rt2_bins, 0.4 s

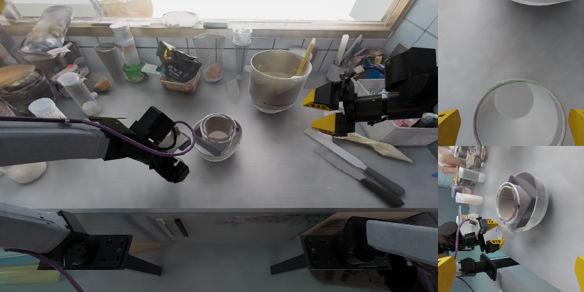R 276 -243 254, 39 77 -50, 10 -57 -81, 92. L 235 139 67, 30 -26 -92, -65 -76 0, 81. Camera -75 1 568, 61 -1 -79, 0 -100 1

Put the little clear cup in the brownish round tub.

0 128 128 128 128 128 128 0 128 128 128 128 128 127 32
